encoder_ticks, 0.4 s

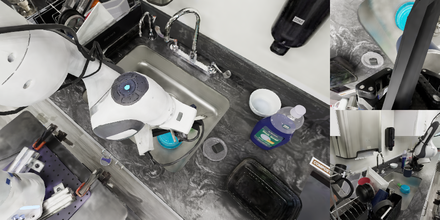R joints -26 15 -1 -146 10 184 -6, 486 -266 126, 35 -19 -92, 53 85 2, 6. Camera 247 -390 773, 34 29 -89, 64 -77 -1
1752,2217,2039,390,2159,4141,1983,6

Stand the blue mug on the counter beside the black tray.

1298,2169,2314,392,2298,4053,1631,0
